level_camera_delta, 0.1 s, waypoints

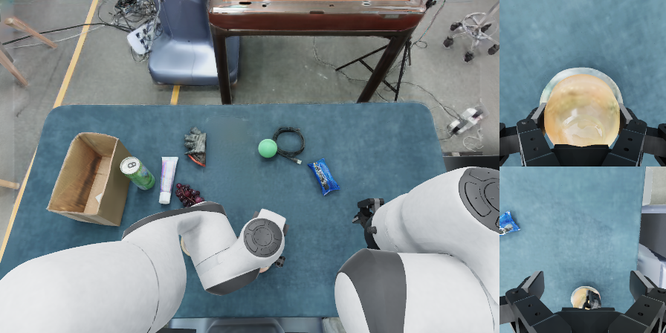R 224 562 69, 0 100 1, 0 1 -100, 85. L 29 822 73, 1 100 0, 92 -1 -40, 62. Camera 870, 1 92 39, 100 -1 0

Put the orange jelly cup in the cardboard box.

L488468504500503501460
